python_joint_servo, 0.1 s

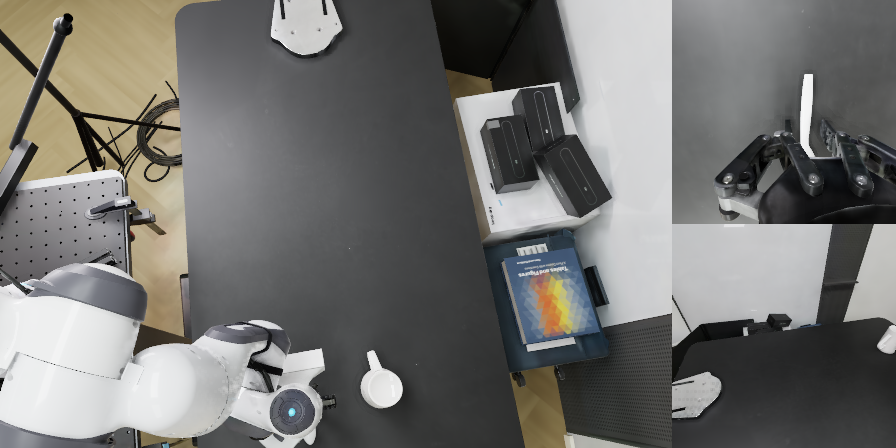R joints -25 54 -1 -118 -1 172 65, 476 -231 13, 0 0 -100, 100 0 0, 41. Camera 550 -195 1247, 5 28 -96, 99 -17 0
arm.servo_j([-0.440, 0.940, -0.010, -2.061, -0.018, 3.008, 1.141])
arm.gripper.move(0.041)

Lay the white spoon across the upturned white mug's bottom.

arm.servo_j([-0.443, 0.951, -0.010, -2.054, -0.018, 3.015, 1.138])
